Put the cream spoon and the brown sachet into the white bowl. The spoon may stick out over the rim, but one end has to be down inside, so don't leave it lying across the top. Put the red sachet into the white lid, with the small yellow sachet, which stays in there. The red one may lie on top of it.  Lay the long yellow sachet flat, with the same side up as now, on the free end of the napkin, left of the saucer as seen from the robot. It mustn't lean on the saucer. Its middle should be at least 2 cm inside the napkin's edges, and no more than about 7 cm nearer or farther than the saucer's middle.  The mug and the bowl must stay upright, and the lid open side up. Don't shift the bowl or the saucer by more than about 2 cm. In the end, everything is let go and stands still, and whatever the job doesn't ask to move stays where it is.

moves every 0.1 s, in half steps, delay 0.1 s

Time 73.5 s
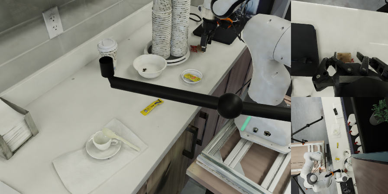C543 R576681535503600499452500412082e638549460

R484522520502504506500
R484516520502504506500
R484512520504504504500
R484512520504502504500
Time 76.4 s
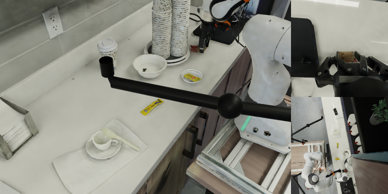C543 R574684538500600500450500413058e637552463

R500498498500500500493
R500498498500500500493
R500498498500500500493
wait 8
R500476498500500500460
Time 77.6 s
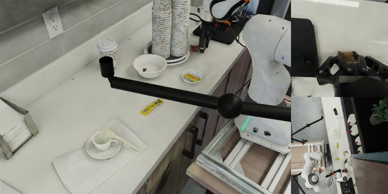C543 R574684537500600500451500413057e637551462

R502452496
R500434482500504500490
R502426464498508500490
R500434438498514500490
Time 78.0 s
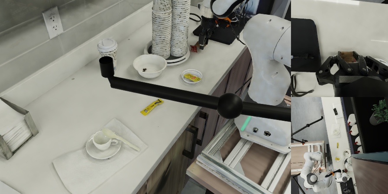C543 R572675536498600503449501414057e638546457

R498446422498520500490
R492462410498526500490
R488472406500530502490
R484478406500530504490
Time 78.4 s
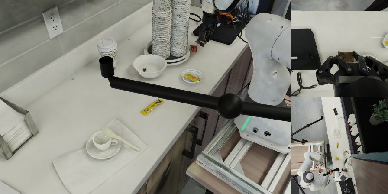C543 R571669527497600503441500420057e637539450

R484482408502532504490
R480482410502532504490
R476484414504532502490
R470484418504532502490
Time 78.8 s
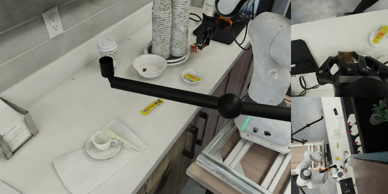C543 R566666514494600506430500429057e634532441

R466486422504532502490
R460488428504532502490
R456488432504532502490
R452490438504532502490
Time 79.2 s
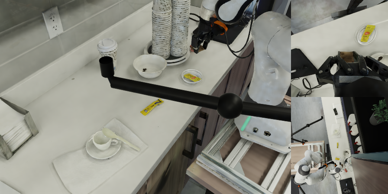C543 R559664502493599509420500440057e628525434

R448490442504532502490
R446490446504534502490
R442488448504534502490
R438488454506534502490
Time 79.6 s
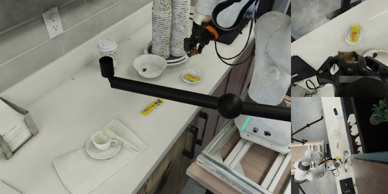C543 R550663492493599513412500453057e620521430

R434490458506532502490
R430492468506532502490
R426492476508532502490
R420494486508532502490
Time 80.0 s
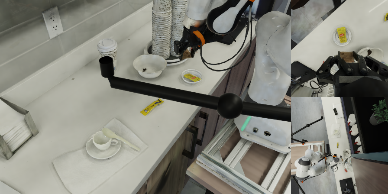C543 R540662485494598517406500466057e611518428

R414496494508532502490
R408496506508532502490
R404496516510532500490
R400496522510532498490
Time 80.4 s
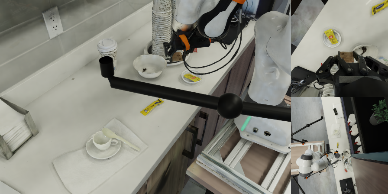C543 R529662482495598519402499481057e599517426

R398496525512530498490
R398502525512528498490
R398510525512524498490
R406526526510516498490
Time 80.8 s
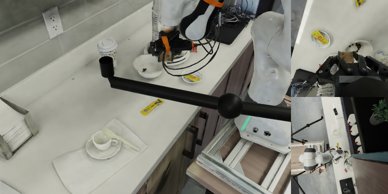C543 R515664483499597523400499497057e579518421

R416538526508510498490
R438534526506502498490
R458538528506498498490
R472534530
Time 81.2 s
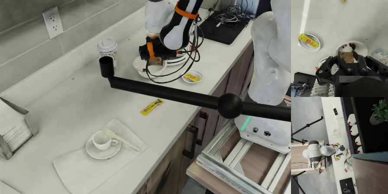C543 R507670483501597525400500501057e565522417

R476530526
R476524522
R476512518
R476508514
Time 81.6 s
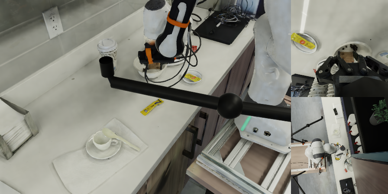C543 R507676485501596526400501501057e557526417

R476504512
R476504512
R478506512
R478506512
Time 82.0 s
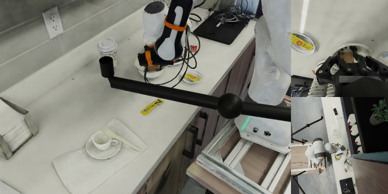C543 R507679486501596526400501501057e554528418

R478506512
R478500512
R478496512
R478490510
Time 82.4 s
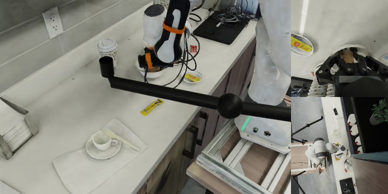C543 R507681486501596526400501501057e552529419

R478488510
R478486510
R478486508
R482488508
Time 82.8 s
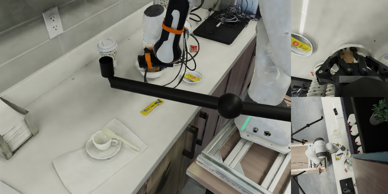C543 R505680487500596527400500500057e552530419

R488492504
R496494500
hold
R502498496
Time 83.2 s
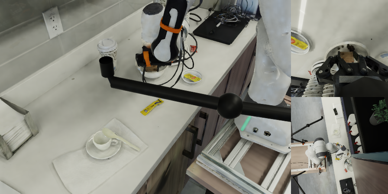C543 R504680488499596527400500499057e552530419

R504498496
R504498496
R504498496
R504498496
R502498496
R500498496
hold
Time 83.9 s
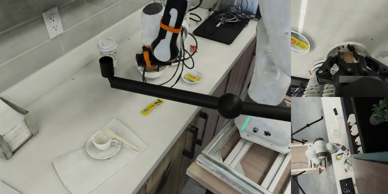C543 R504680488500596526400500499057e552529419

hold
hold
hold
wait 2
R502500500500500500514
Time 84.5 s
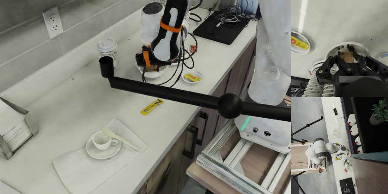C543 R504679487500596526400500499057e552529419

R502500500500500500514
R502498500500500500514
R502498500500500500508
R502472496
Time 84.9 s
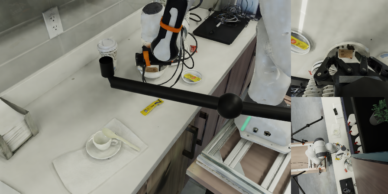C543 R504679487500596526400500499071e553529419

R502446494
R510422492
R520410486
R544418482
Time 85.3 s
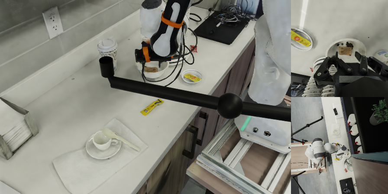C543 R504671488501596527400501498071e559525417

R562430478
R578452476494492502500
R584470476492480504500
R584482476490470506500
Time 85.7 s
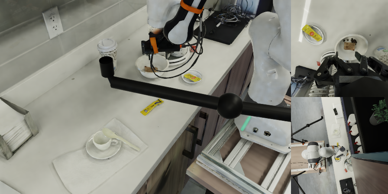C543 R515663488502596527400504493071e576519419

R584486478490466506500
R582488482490466506500
R580488488490464506500
R580488496492460506500
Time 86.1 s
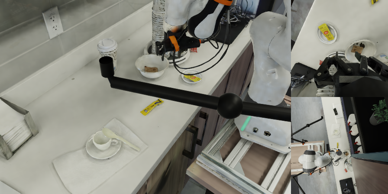C543 R528663486498597523403504476071e595517426

R580490504492458506500
R578492512492458506500
R578496520492458506500
R574498530494458504500
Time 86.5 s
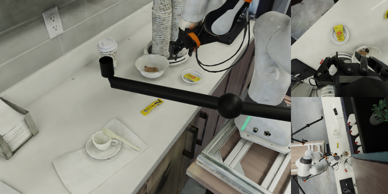C543 R541662487494598518410502457071e613519429

R572502538496458504500
R568504546496458502500
R566508552496458502500
R564506564498458500500
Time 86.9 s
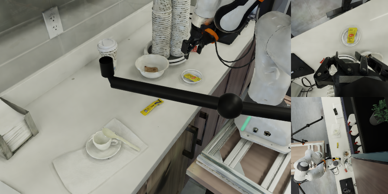C543 R554664493491599512422500437071e628524431

R560506570498460500500
R556508576500460500500
R550510580498460500500
R542512586498460500500e562558546
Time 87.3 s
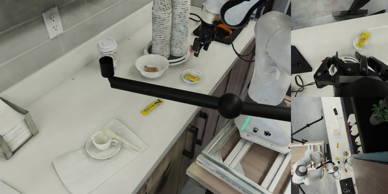C543 R563665500490599509435500424071e637530433

R538512592498460498500
R530514598500460498500
R527514602500460498500
R521516606500460498500
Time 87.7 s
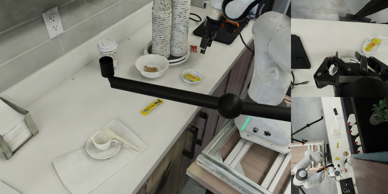C543 R569667511490599505452500412071e644536438

R519516608500460498500
R509518612500460498500
R501520614500462498500
R494516590500474500500
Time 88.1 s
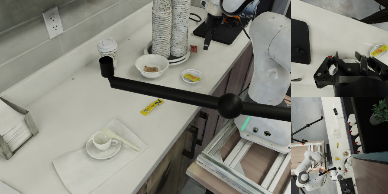C543 R572669522492600502472499404071e646544446

R482516582502476498500
R476516574502478498500
R474514574504478498500
R480510566504486498500
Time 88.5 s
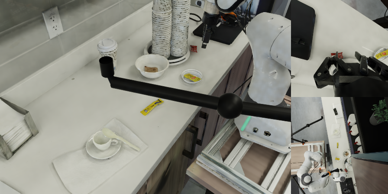C543 R569671529492600499484497401071e646549453

R480508560506492498500
R482506554506496498500
R484506552506498498500
R486504550506498498500
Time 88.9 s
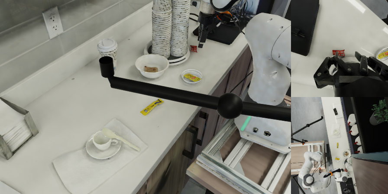C543 R565673532492600497489496401071e644553458

R486504550508500498500
R488502550508500498500
R488502550508500496500
R492502548508500496500
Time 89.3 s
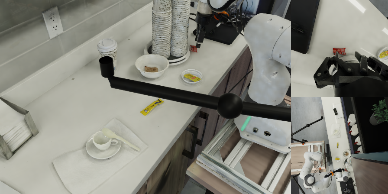C543 R562674533492600497490496401071e643554460

R496500546508500496500
R500498544508502496500
R504498542508502498500
R504498542508502498500
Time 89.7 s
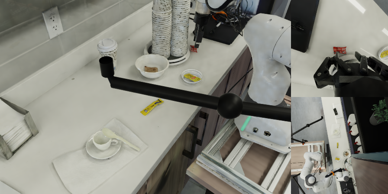C543 R561674534492600497491496401071e642555461

R504498542508502498500
R502498536508502498500
R500498526508500498500
R498498516
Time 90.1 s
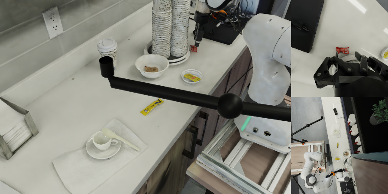C543 R562674538493600499490498400071e641555462

R498498506
hold
hold
hold
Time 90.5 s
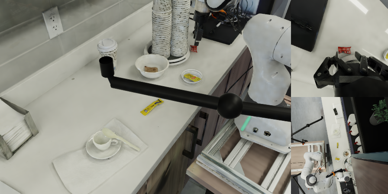C543 R562674539493600500491500400071e641555463

hold
R502500496
R502500496
R502500494
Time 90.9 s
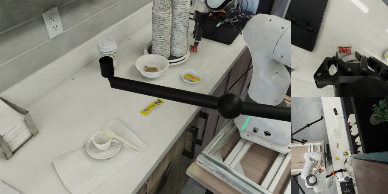C543 R562674539493600501490500400071e641555463

R502500494
R502498496
R504498498
R504498500
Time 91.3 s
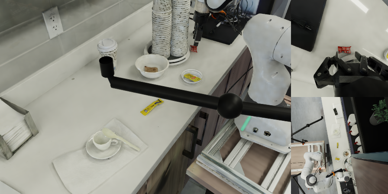C543 R561674539493600500490500401071e641555463

R504498500
R504498500
R504498500
hold
hold
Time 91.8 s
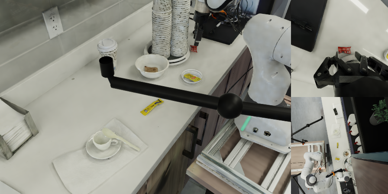C543 R562674539493600501490500401071e641555462

hold
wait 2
R498516502498500500509
R498528502498500498509
R498534504498500498506
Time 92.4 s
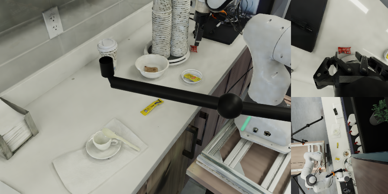C543 R563675538494600500490500401081e640555463

R494538506
R488536506
R486534508
R486532510
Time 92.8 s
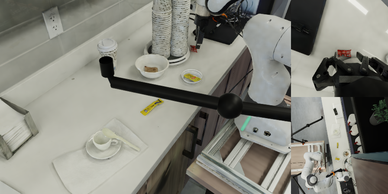C543 R564679538495600500490500400081e640555464

R486532512
R486530512
R484530514
R484524514
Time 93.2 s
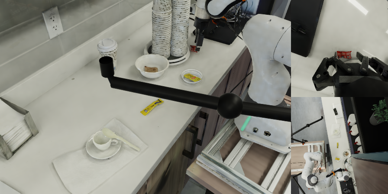C543 R564681537495600500490500400081e640556464

R484520514
R484514516
R486512516
R486512516
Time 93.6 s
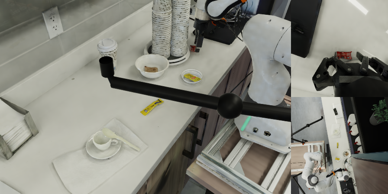C543 R564682538495600500490500400081e640558465

R486512514
R488512512
R490510508
R496506504
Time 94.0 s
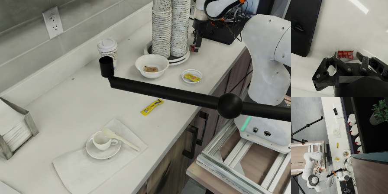C543 R562684539494600500490500401081e639559466

hold
R506498498
R506496496
R506496496
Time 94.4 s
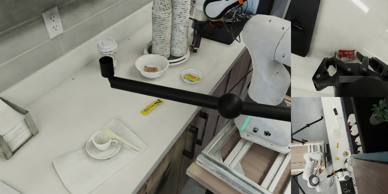C543 R561684540493600500490499401081e639561467

R506496496
R506496496
R504494498
R504494498
R502494498
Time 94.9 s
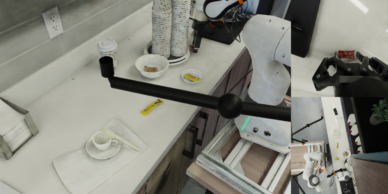C543 R562684539494600500490499401081e639560467

R502494498
R502494498
R504496498
R502498498
R502500496
R500500496
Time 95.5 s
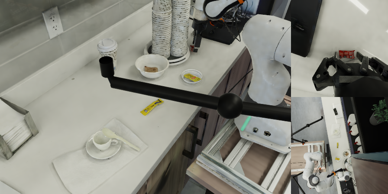C543 R562684540495600500490500401081e639560467

R500500496
R500500496500500500469
R500500496500500500469
R500500496500500500472
R500500498500500500483
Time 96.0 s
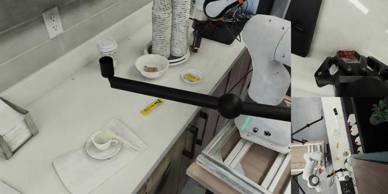C543 R562684539495600500490499401058e639560467

R500500500500500500491
R500500500500500500492
R500500502500500500492
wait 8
R504474500
R508450500
R520432486500512500490
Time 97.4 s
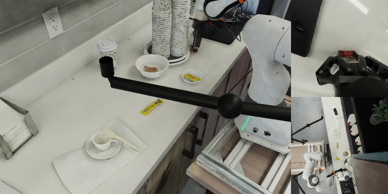C543 R562680540495600501489500401057e640557465

R530424470498522500490
R544440446498532498490
R554456428498538498490
R548474412498542498490
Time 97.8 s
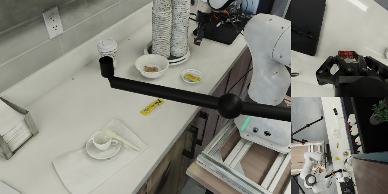C543 R567672537495600502477501403057e643552458

R536482404498544500490
R516486400498544502490
R501488398500546502490
R488490400500546502490
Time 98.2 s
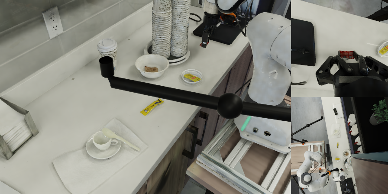C543 R572670524496600502456500410057e644543449

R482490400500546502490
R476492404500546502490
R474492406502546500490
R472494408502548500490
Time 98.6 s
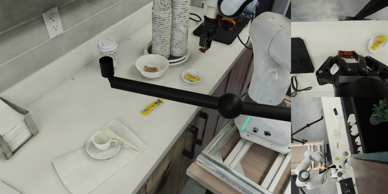C543 R568668510496600503437500422053e640535441

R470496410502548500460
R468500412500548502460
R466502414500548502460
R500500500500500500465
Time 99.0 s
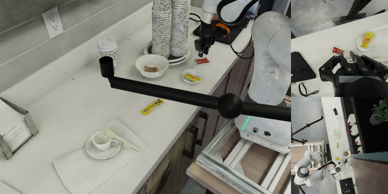C543 R563668497498600504421501439024e634529436

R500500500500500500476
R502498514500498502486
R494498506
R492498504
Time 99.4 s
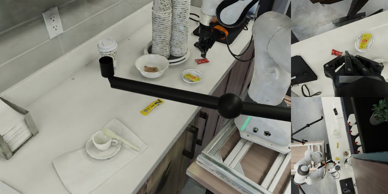C543 R564668497500600505421503439000e631527435

R492498504e520512506
R492498504498500506500e522514506
R494500510500486506540
R498500518500470508540
R500502524500458508540
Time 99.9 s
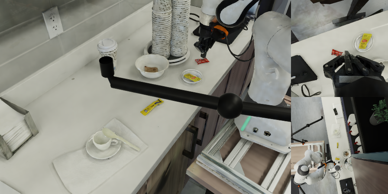C543 R564668498499600505425503434018e632528435

R502504526500452508540
R502506526500448508533
R502506526500446508523
R502506526500446508513
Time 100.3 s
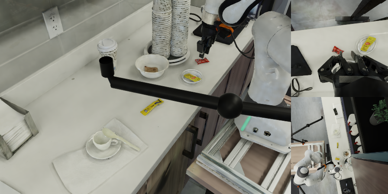C543 R566668501496600505440502420052e637531436

R502506526500446508500
R500508526498446506500
R500510526498446506500
R498510526498446506500
